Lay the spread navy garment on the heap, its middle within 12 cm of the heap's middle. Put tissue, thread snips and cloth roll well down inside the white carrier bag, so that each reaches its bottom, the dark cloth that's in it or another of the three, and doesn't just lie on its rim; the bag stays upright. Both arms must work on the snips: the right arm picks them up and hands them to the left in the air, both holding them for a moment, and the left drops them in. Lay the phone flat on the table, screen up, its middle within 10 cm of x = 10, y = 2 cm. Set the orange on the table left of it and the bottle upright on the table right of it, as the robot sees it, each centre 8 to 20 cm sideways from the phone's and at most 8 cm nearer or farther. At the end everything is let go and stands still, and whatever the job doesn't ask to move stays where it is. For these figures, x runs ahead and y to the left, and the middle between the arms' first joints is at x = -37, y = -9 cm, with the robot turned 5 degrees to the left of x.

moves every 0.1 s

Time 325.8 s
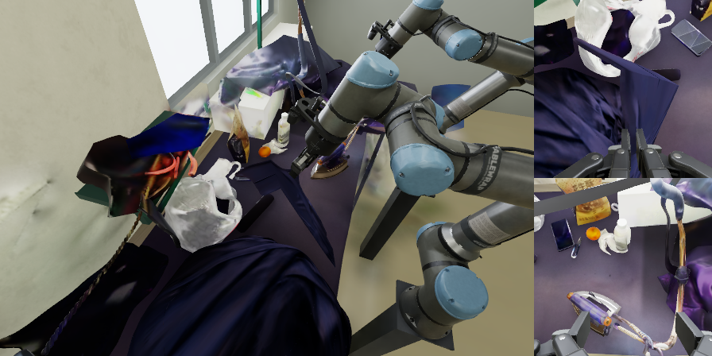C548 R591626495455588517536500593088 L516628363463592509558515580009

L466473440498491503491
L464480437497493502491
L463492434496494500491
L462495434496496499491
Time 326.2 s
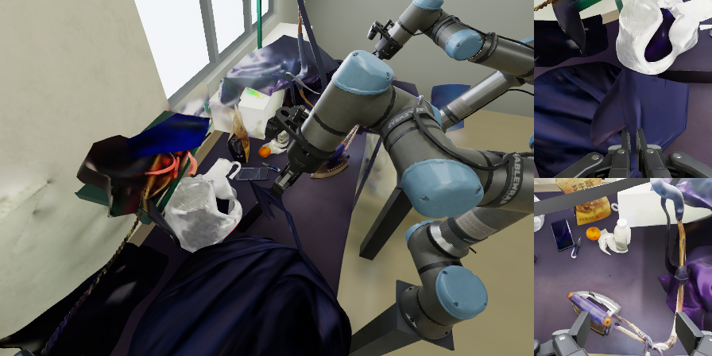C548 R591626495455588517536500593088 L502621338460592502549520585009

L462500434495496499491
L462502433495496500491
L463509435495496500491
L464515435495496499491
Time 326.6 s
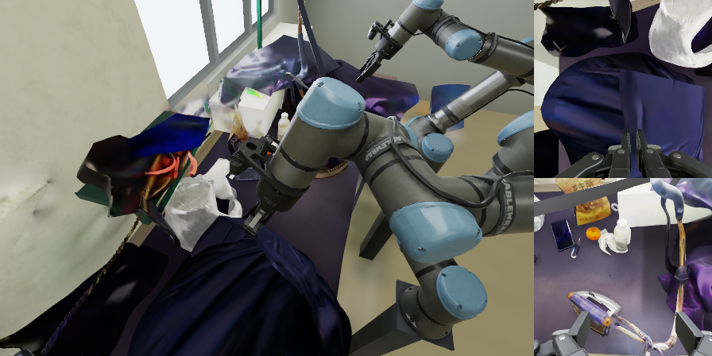C548 R591626495455588517536500593088 L488623314461592494545524586009

L466524438494496499491
L467529439494495500491
L469538443494495500491
L471544445495495499491
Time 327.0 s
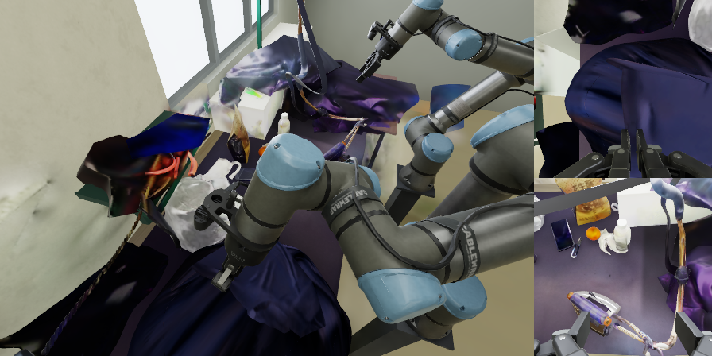C548 R591626495455588517536500593088 L478633294462592486541530586009

L474550450495496499491
L476553452495496499491
L479549458495497499491
L481544462496497499491
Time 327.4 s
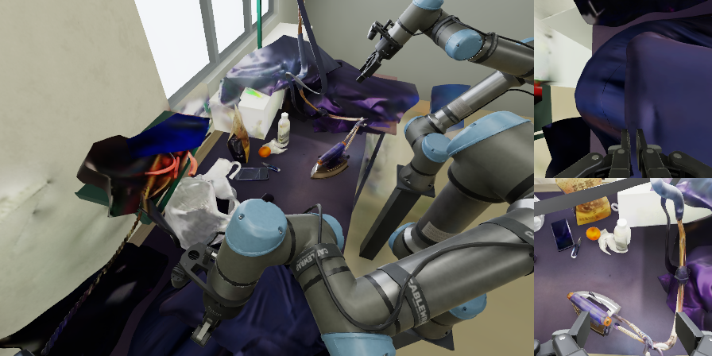C548 R591626495455588517536500593088 L468653275465591478537535586009

L486530474497498500491
L490521481
L496508492
L498503495
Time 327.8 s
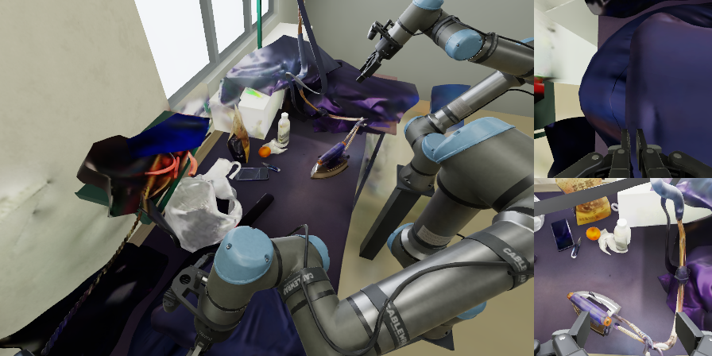C548 R591626495455588517536500593088 L465661269465591476536536586009

hold
hold
hold
L500499500500499500540
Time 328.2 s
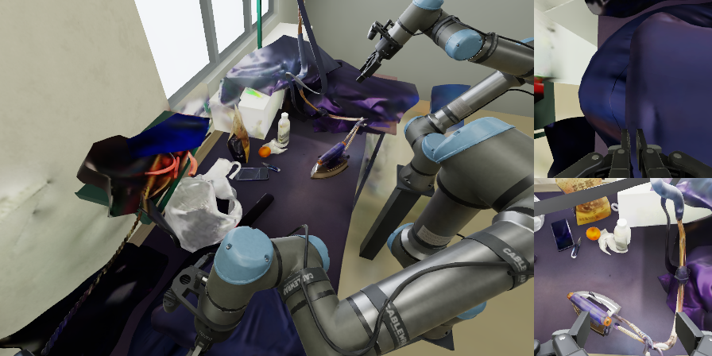C548 R591626495455588517536500593088 L465661269465591476536536586009

L500499500500499500540
L500499500500499500540
L500499500500500500540
L500500500500500500534
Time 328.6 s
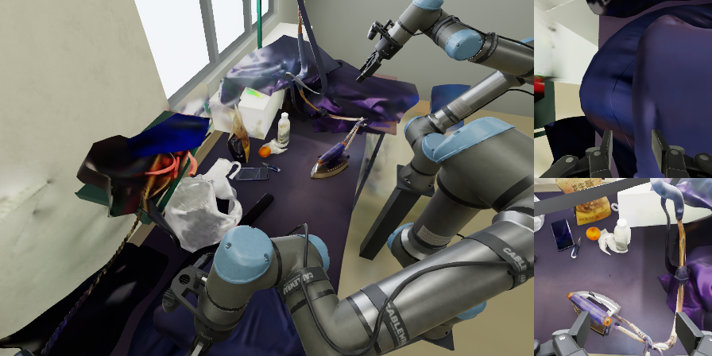C548 R591626495455588517536500593088 L465660269466591476535536586044

L500500500500500500521
L500500500500500500509
hold
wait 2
L501493502
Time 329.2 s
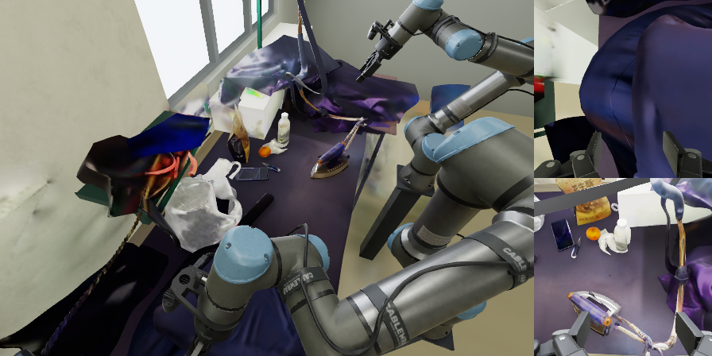C548 R591626495455588517536500593088 L465660269466591476535536586066

L502485503
L506469510
L510458516500498501500
L514466536502494503500
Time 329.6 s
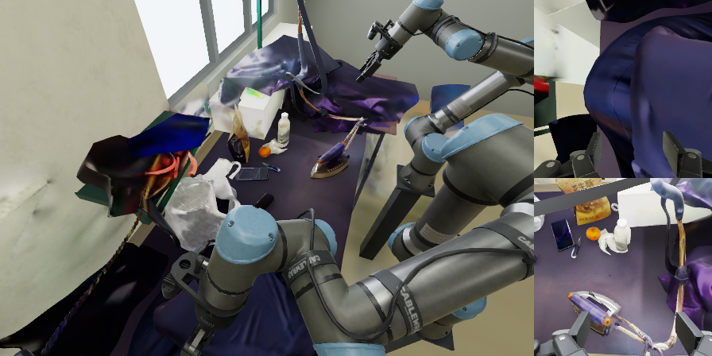C548 R591626495455588517536500593088 L467650274466591476534536587066

L516482550503490505500
L517502563505487507500
L517510565505486507500
L517515567505485507500
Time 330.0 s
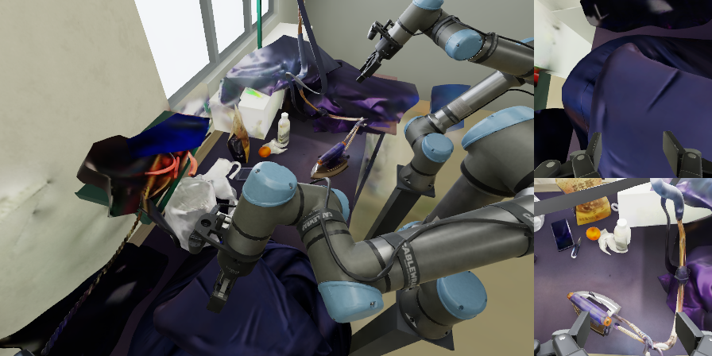C548 R591626495455588517535500593088 L473650296462589475516533593066

L517515567505485507500
L517515567505485508500
L517516567505485508500
L516515567505486507500
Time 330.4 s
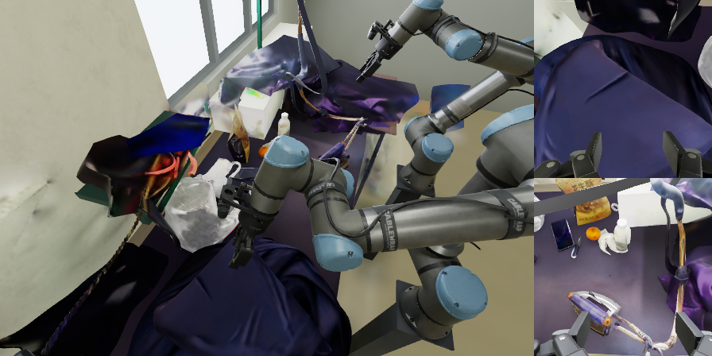C548 R591626495455588517535500593088 L478655317459587473498528596066

L516515567505486507500
L516517567505486507500
L517518567505485507500
L517519566505485507500
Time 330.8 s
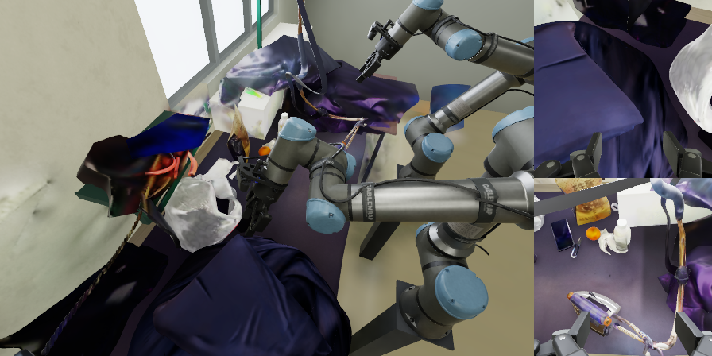C548 R591626495455588517535500593088 L484662345456585471476520595066

L517519566505485507500
L516522565504485507500
L515525564503485507500
L514532561502486506500
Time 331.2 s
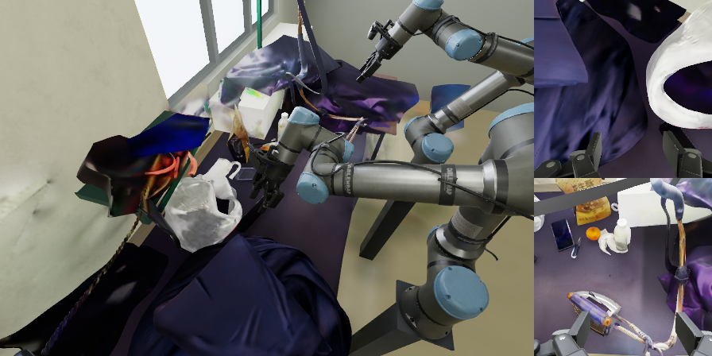C548 R591626495455588517535500593088 L490670368455583467457512589066

L514536559502486506500
L514543555501486506500
L513546553500486507500
L512548551498486507500
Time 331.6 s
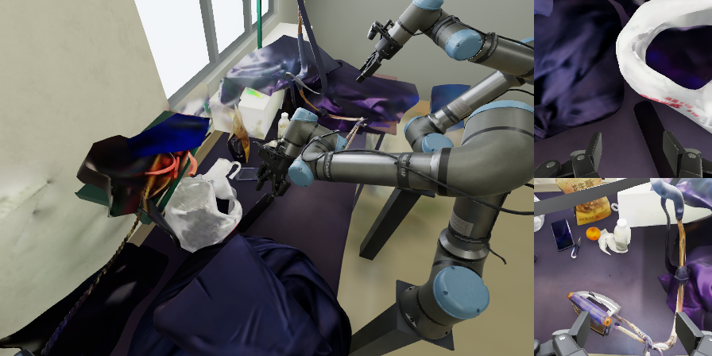C548 R591626495455588517535500593088 L495686389455579459441507580066

L512548551498486507500
L512548550498486507500
L513549550498486508500
L511543544497487507500
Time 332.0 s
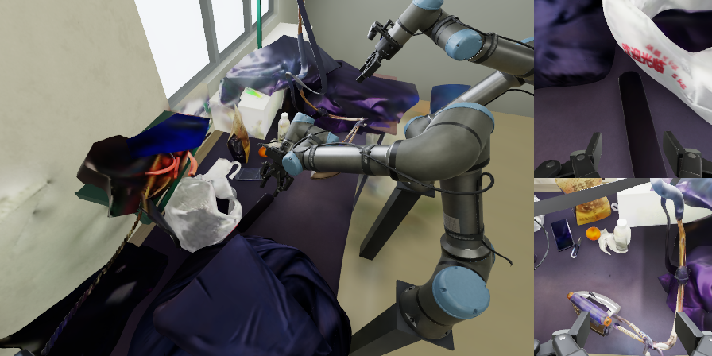C548 R591626495455588517535500593088 L499703407456574449427503568066

L510538540497488507500
L507526527498492505500
L505519519498494504500
L502508508499497502500
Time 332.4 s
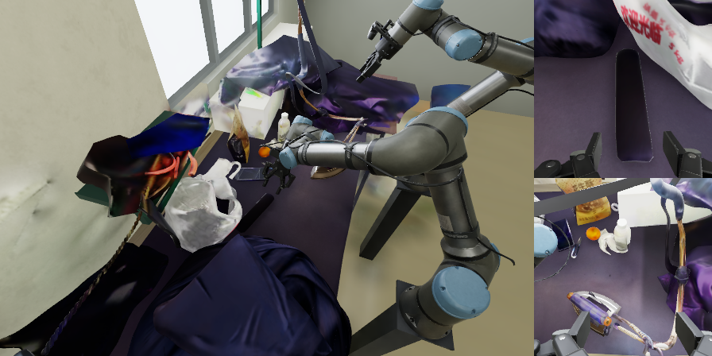C548 R591626495455588517535500593088 L502713417457570443420500560066

L501504504
hold
hold
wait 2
L498505499
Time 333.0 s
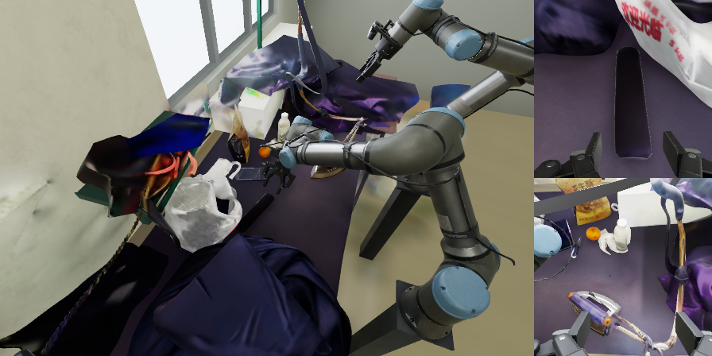C548 R591626495455588517535500593088 L502713417457569442420500560066

L496511498
L493523494
L492530491
L493528491
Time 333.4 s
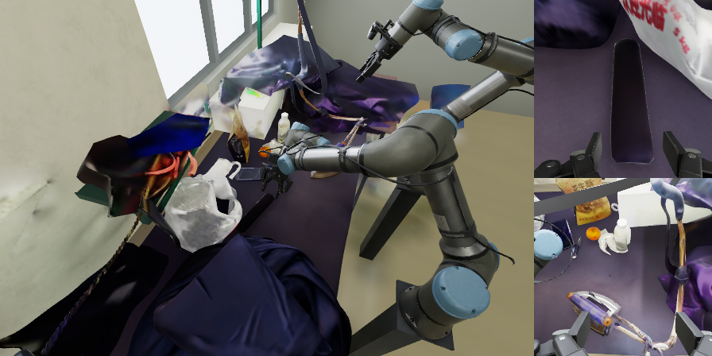C548 R591626495455588517535500593088 L500721415457569442420499560066

L495522493
L497512496
L499506497
hold
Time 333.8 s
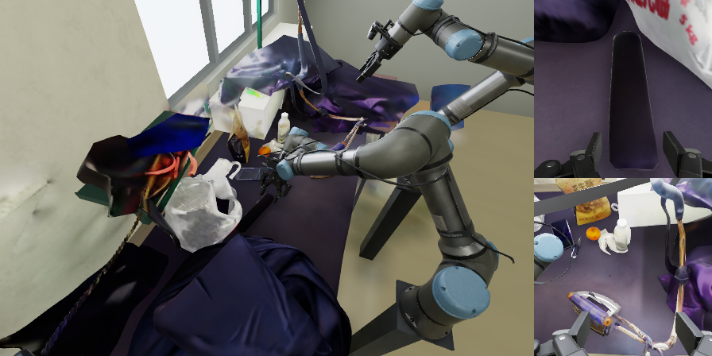C548 R591626495455588517535500593088 L499725414457569442420500560066

hold
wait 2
L499500500500500500460
L499500500500500500460
L500500500500500500460
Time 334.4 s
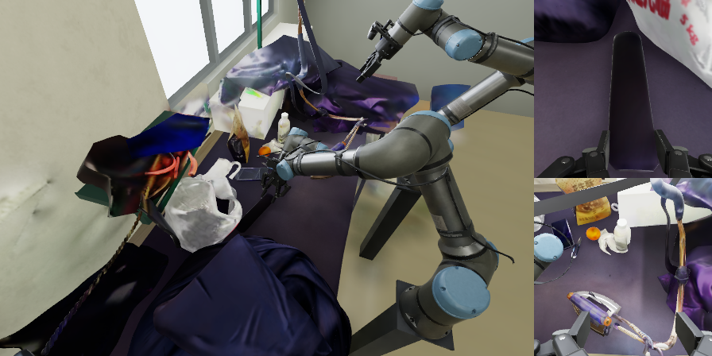C548 R591626495455588517535500593088 L499725414457569442420500560046

L500500500500500500460
L500500500500500499460
L500500500500500499460
L503495503500500499460
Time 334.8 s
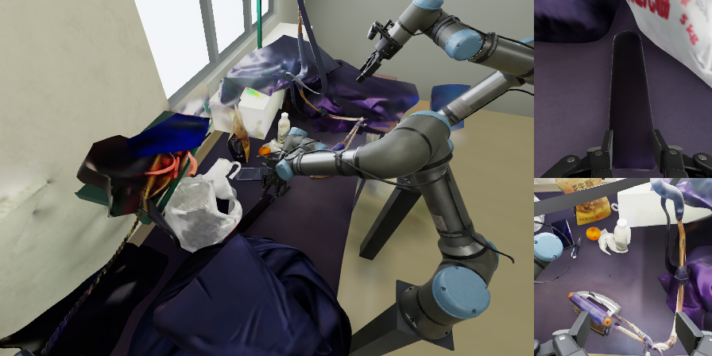C548 R591626495455588517535500593088 L499725414457570442420500560043

L506489506
L518479514500503494490
L526471520500505489490
L531460527494509486490
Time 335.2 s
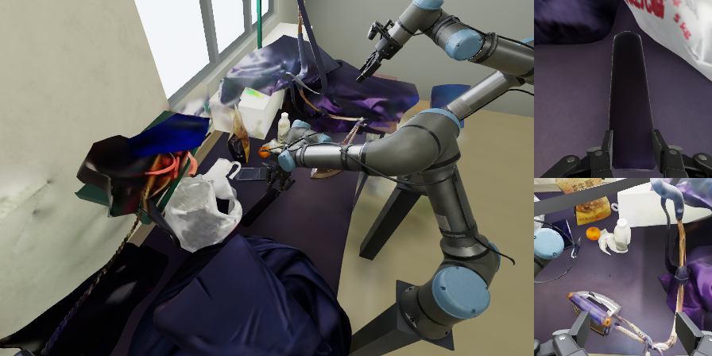C548 R591626495455588517535500593088 L505718419462573443423508563043

L529453529489512488490
L518446528483515492490
L508445523480517494490
L483451508483518495490
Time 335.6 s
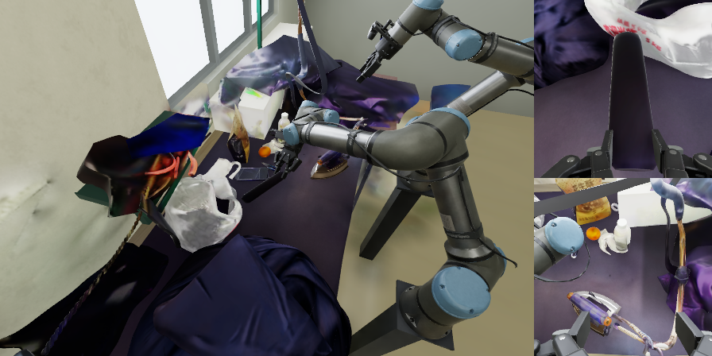C548 R591626495455588517535500593088 L511699428458564436437530572043

L468460494488518493490
L450473477497516491490
L445477471502514490490
L446484469506512489490
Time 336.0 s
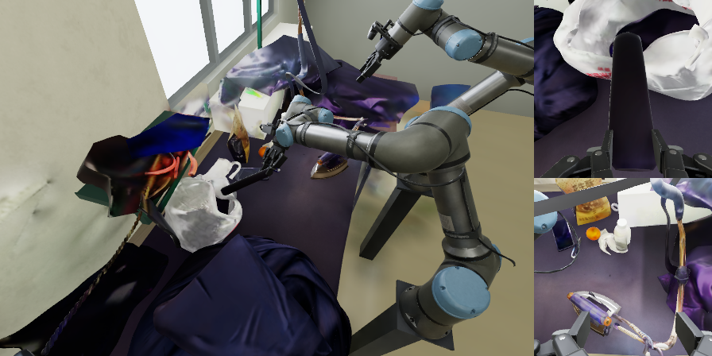C548 R591626495455588517535500593088 L494690420453567442457540581043

L451485472507511489490
L458487475508511490490
L462487476509510490490
L465488478510510489490
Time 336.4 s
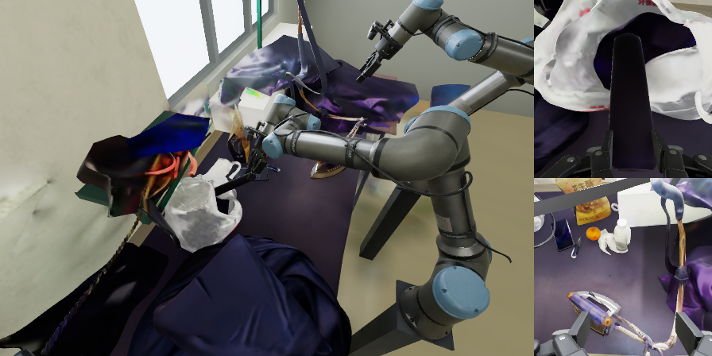C548 R591626495455588517535500593088 L478686411456578456473536590043

L465487479511509489490
L466492479510509491490
L468496478509508494490
L472506478507507497490
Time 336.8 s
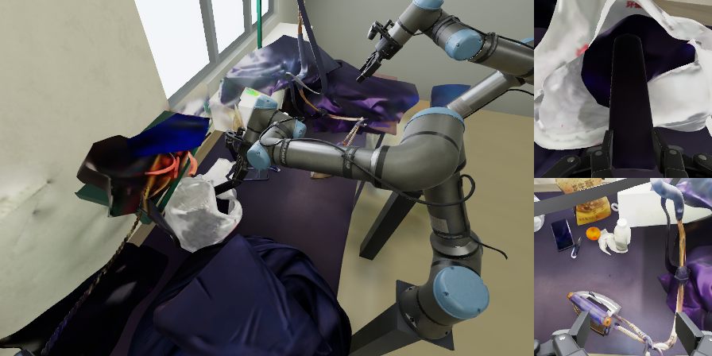C548 R591626495455588517535500593088 L466685403461587470487527596042

L476511479506506500490
L480517481505504503490
L481519481504504504490
L482520481504503504490
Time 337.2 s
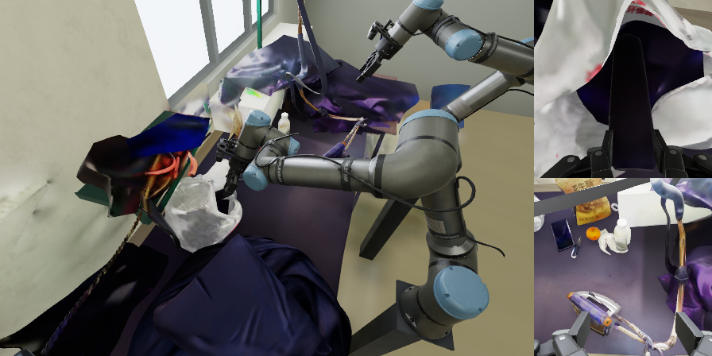C548 R591626495455588517535500593088 L459691396457588478492520598042

L482521481503503504490
L485520484503502504490
L488517487502502503490
L494508493
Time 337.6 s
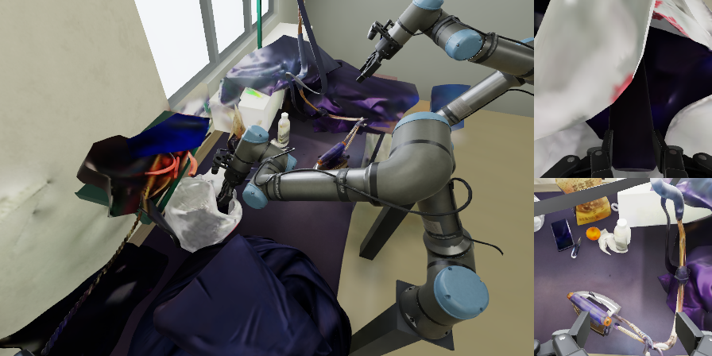C548 R591626495455588517535500593088 L453698390452586482493517598042

L497504497
hold
hold
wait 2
L500499500500500500516
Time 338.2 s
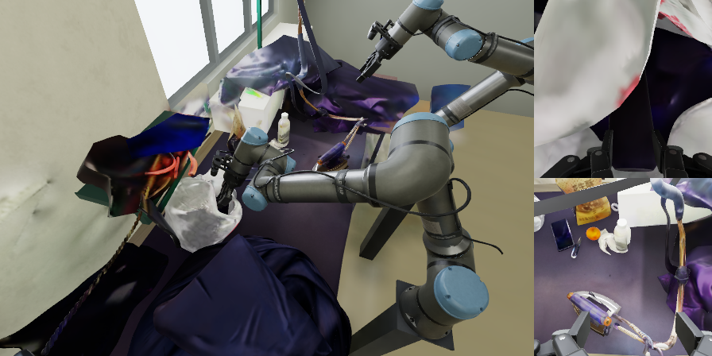C548 R591626495455588517535500593088 L453698390452586483494516598042

L500499500500500500516
L500499500500500500516
L500499500500500500512
hold
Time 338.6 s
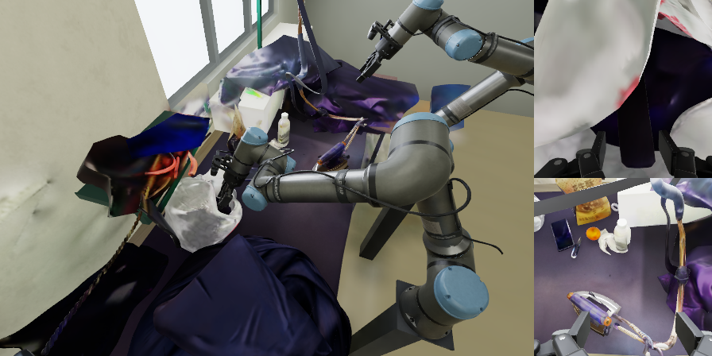C548 R591626495455588517535500593088 L453698390452586483494516598058

hold
hold
L504493502
L508486503
